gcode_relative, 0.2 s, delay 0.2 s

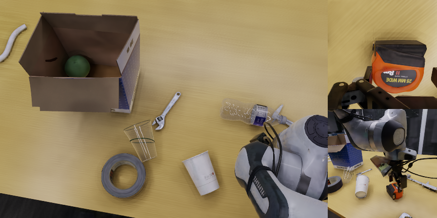R 453 -38 46, 0 2 -100, 60 80 2, 88. Camera 219 216 989, 33 7 -94, 21 -98 0

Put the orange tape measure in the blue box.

G91 G1 X0.1 Y0.0 Z-5.6 A0.0 B0.0 C0.0 S88.2
